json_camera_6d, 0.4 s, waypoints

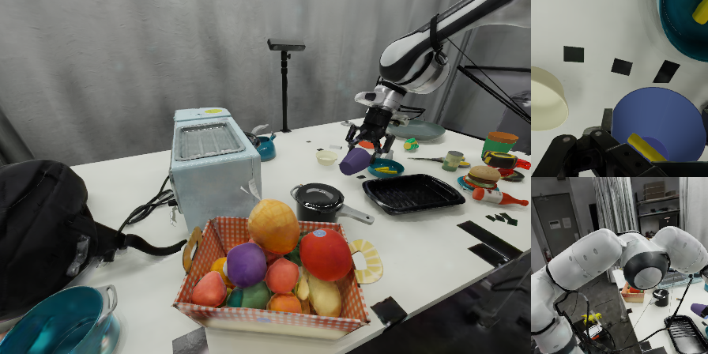R 317 -61 724, -31 92 24, 62 39 -68, 77. Camera 403, -3 -85 -53
{"arm": {"position": [0.317, -0.061, 0.724], "rotation": [0.720, 0.058, 0.691, 0.623, 0.386, -0.681], "gripper": 0.077}}

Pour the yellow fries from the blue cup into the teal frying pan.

{"arm": {"position": [0.309, -0.043, 0.743], "rotation": [0.733, 0.042, 0.679, 0.611, 0.398, -0.684], "gripper": 0.037}}
